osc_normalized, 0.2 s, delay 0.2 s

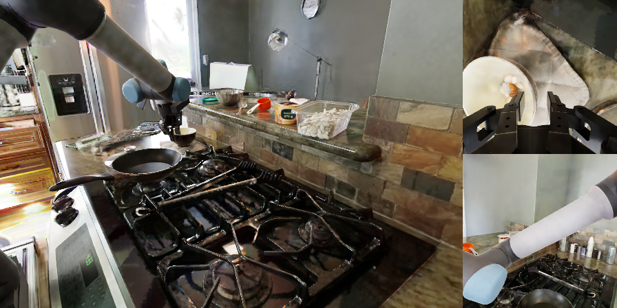R 601 485 69, 23 13 -97, -83 -49 -26, 30. Camera 172 -536 392, 53 77 -35, 82 -57 -1

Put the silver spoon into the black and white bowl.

[0.017, -0.079, 0.252, -0.027, -0.002, 0.155, 0.30]
